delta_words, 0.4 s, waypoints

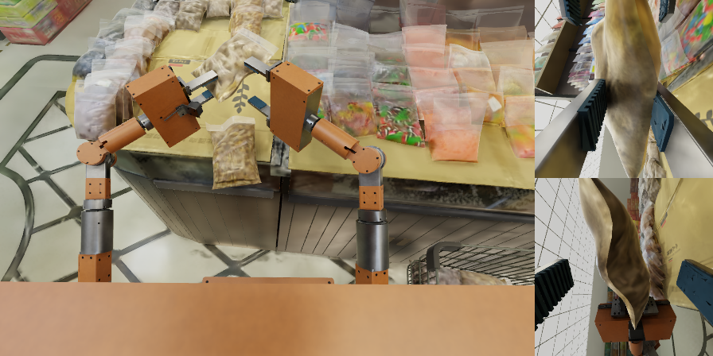R -30 360 466, -70 0 71, 1 100 0, 88. L -124 374 484, 79 -10 61, 8 100 6, 30. Base. Camera 575, 0 85 53, 100 0 0

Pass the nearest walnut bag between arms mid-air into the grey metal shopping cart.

R left 35 up 7 away 44 cw 1 L right 0 tipaway 0 close 30 B500500500
